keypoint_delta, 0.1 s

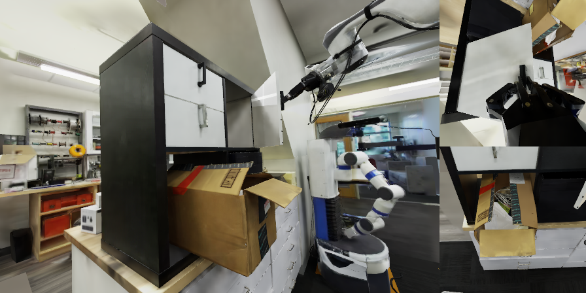R 310 -241 772, -84 50 19, -22 1 -98, 20. Camera 356, 0 -6 100, 100 5 0

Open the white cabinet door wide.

R511501505495497484502496523
